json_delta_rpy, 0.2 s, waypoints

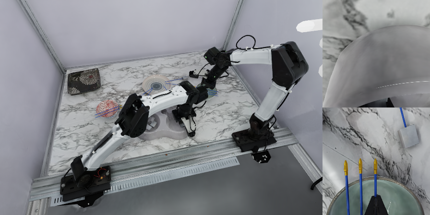R 318 -253 71, 18 29 -94, 84 -54 0, 1. L 157 -80 27, 4 0 -100, -6 100 -1, 23. Camera -263 151 768, 58 -16 -80, -27 -96 0

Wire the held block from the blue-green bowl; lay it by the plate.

{"right": {"position": {"x": -0.5, "y": 0.2, "z": 1.7}, "rotation": {"roll": -0.2, "pitch": -0.3, "yaw": 0.0}, "grip": 0.00}, "left": {"position": {"x": -1.2, "y": 2.5, "z": 10.3}, "rotation": {"roll": -0.7, "pitch": -0.2, "yaw": 0.0}, "grip": 0.10}}
